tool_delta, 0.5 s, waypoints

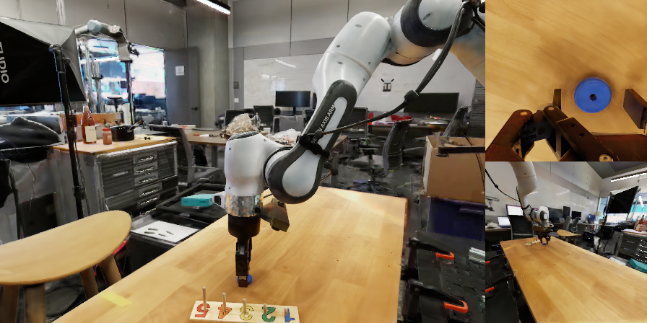R 2 419 635, 0 100 1, -9 1 -100, 66. Camera 435, 0 21 98, 100 0 0

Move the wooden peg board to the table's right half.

R506534421499501500521
